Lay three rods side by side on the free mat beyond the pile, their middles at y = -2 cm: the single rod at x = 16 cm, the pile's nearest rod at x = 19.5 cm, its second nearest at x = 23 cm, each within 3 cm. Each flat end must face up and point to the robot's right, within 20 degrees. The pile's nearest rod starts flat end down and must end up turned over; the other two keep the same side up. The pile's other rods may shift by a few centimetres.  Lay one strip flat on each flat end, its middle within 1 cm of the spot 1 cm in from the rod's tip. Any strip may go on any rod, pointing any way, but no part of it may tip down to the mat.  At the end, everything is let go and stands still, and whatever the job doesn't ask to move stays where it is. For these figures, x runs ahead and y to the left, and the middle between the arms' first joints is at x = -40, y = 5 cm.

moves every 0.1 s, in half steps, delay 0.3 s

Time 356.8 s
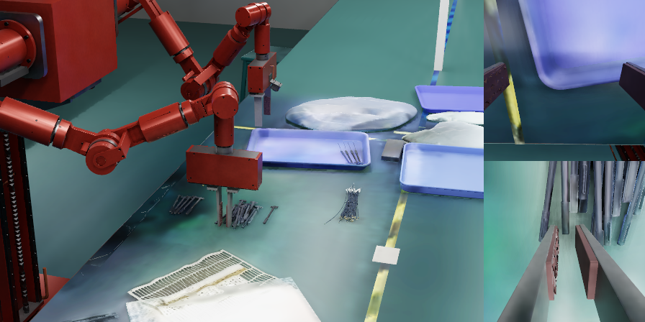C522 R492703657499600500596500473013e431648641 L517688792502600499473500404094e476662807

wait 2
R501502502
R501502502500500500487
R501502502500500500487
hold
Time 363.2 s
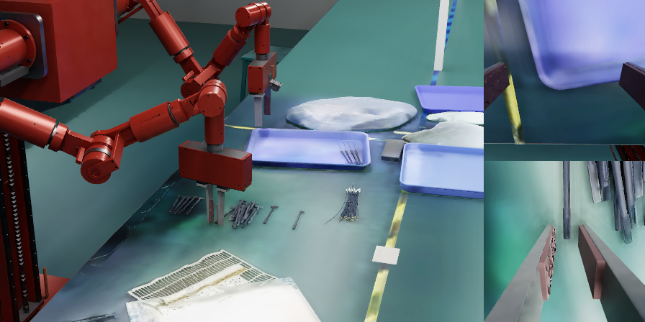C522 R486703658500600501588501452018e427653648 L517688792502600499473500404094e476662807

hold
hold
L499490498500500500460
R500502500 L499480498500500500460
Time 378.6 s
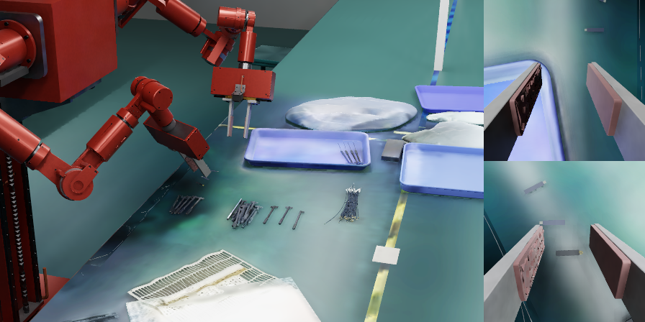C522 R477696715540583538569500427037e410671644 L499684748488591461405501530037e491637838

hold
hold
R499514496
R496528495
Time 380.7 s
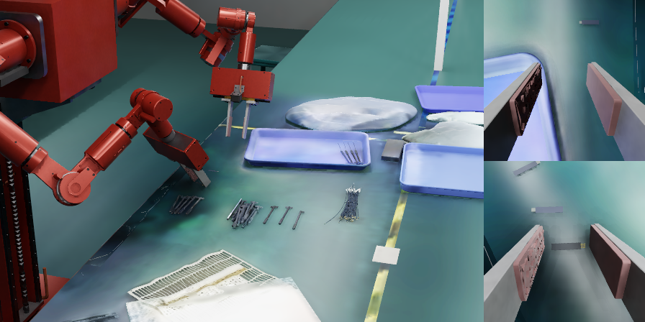C522 R476702714541583539568501427037e409672639 L498685750488591462405500531037e490638839

R500500500500500500475
R498500501500500500475
R501494497
R505488494
R511484482500502500490e521486479
R520480469500506500490e524484470
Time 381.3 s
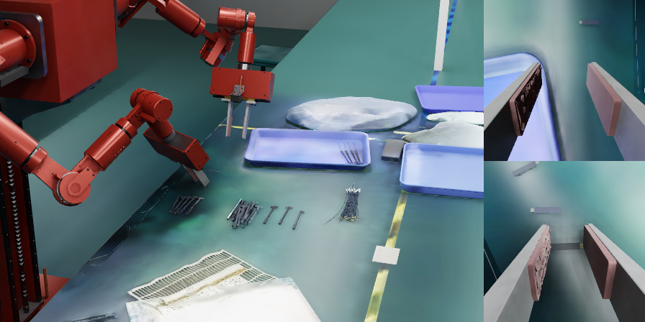C522 R476702714541583539568500427026e409672638 L498685750488592462405500531037e490638839

R530480453500508500490
R533482446500510500490
R542484433500514500490
R550486424500514500490
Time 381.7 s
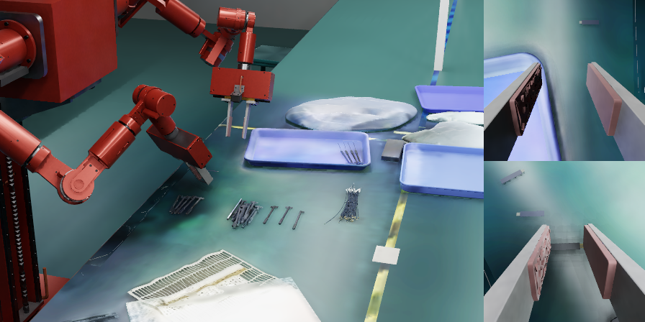C522 R479699710542583538567501425026e412670635 L498685750488592462405500531037e490638839

R558488415500516500490
R560488410500518500490
R562492410497518499490 L494500494
R565494411497516499490 L488500487
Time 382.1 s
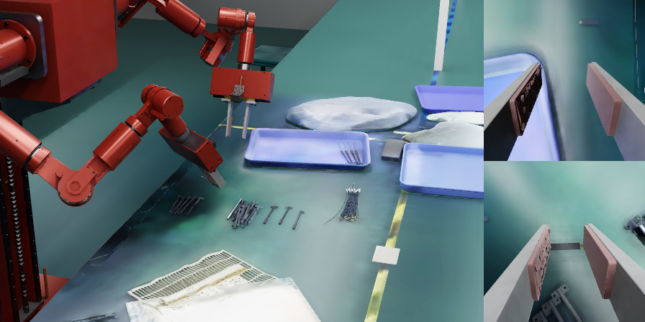C522 R488695696545583534559501419026e415668629 L498685750488591462405500531037e490638839

R567496410500516500490 L478502477490500503500
R567498412500518500490 L469502468481500506500
R563500420500516500490 L460510458476500510500
R562502429500514500490 L454518451474500510500
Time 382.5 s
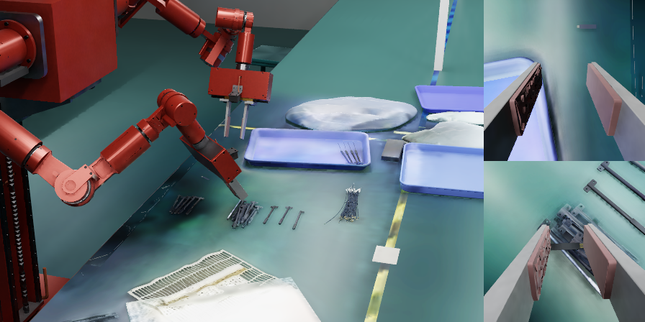C522 R501694677549583527548500412026e418664621 L497685748487591461405500531037e490639838

R555504441500514500490e514486504 L458528459474500510500
R550506453499512498490e512488513 L466536464475500508500
R543510470499508498490 L476540478481500506500
R538508480500506500490 L486538490487500506500
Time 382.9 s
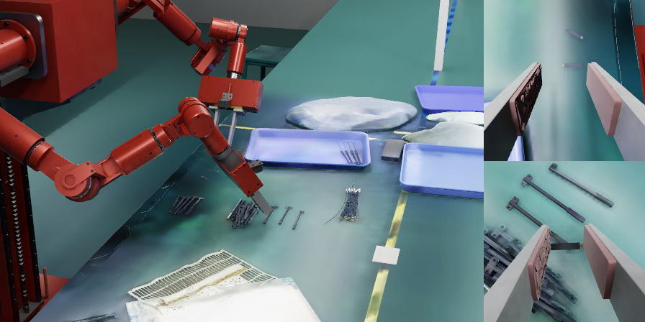C522 R516694657551583520536501407026e422659616 L487688738481581444405499531037e483648841

R526508490 L495528497495498504500
R518506499 L497518499
R509502501e503500516 L499510498
Re500504513
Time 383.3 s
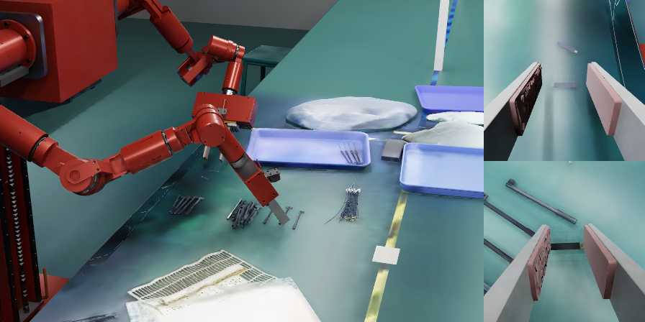C522 R525697651553583517530501405026e425656618 L483695734478572434405499531037e475657844

hold
hold
hold
R509506503 L499512496
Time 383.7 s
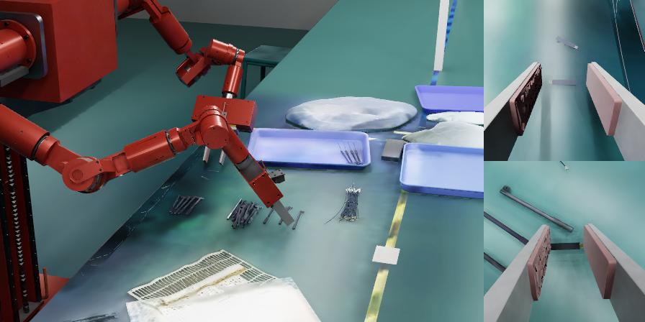C522 R527697651553583517530501405026e425656620 L483697734478572434405499530037e474658845

R516512505 L497526490500502500500
R521512506 L495522491
R523512507 L498512492
R517508507 L499508496
R510506505e504498520 L500506500
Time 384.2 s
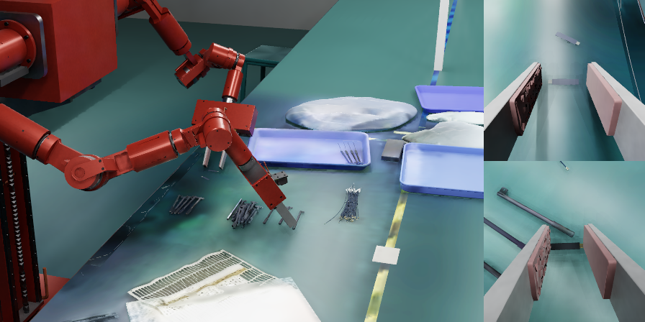C522 R529698651553583517530501404026e426655621 L483700733478572434405499531037e473659844

R505502503e501502516 Le506492505
Le506492505
hold
hold
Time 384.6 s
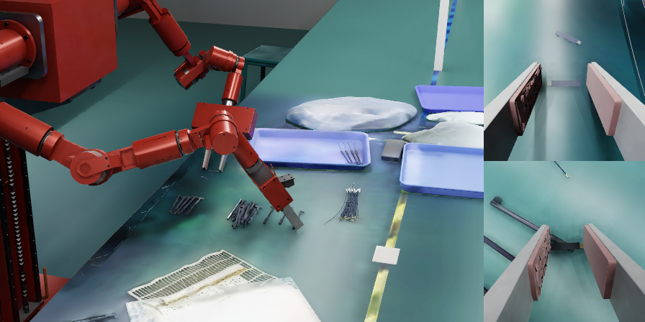C522 R532700653553583517530500405026e428653624 L483702732478572434405500531037e473660843

hold
R500502500500500500514 L498502501
R500500500500500500509 L498504501
R500494500 L500504500500500500463
R497490499 L500502500500500500463
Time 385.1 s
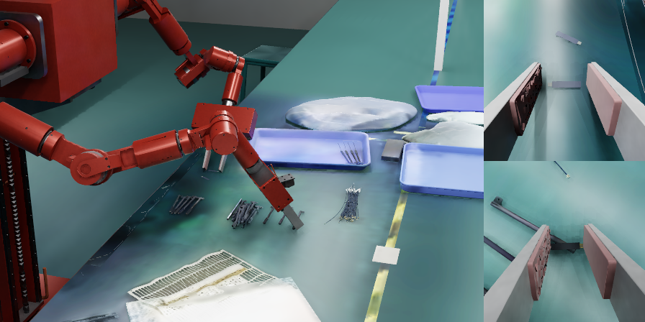C522 R533700653553583517530500405029e428653625 L483702732478572434405500531037e474659844

R491482497 L501494497500500500474
R486476496 L503488495500500500474
R477472493 L512484486500496500474e517490488
R467470489e485518500 L521480475500492500490e519490480
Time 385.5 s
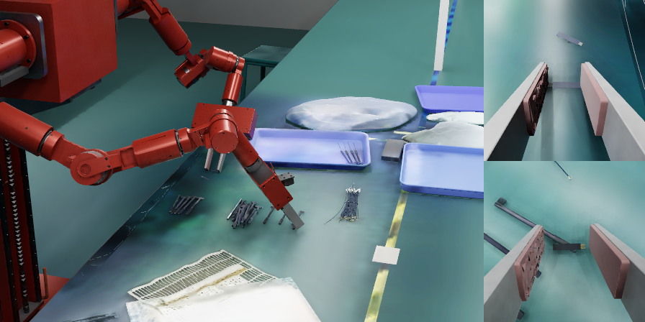C522 R532699653553583517530500405036e428653624 L483702731478571433405500531027e474659843

R456470486e479526500 L532478461500488500490
R445470484 L537480451500484500490
R433472481 L544482440498480501490
R426474477 L549484435497480499490
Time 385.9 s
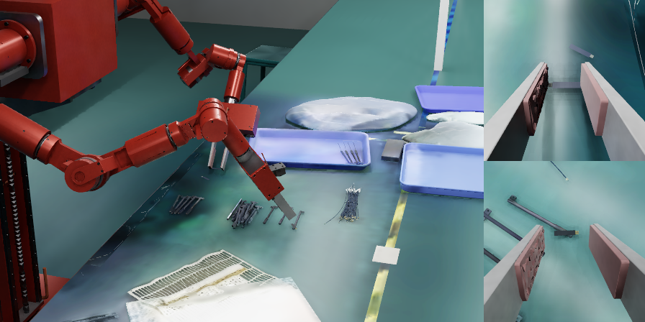C522 R526692651553583517530500405036e426656623 L486698727481572433404500527027e476658840

R421478476 L548486433499480498490
R417480475 L546488431498480501490
R425486479 L546490431498480501490e496514426
R435492480 L546492431499478498490e493514423
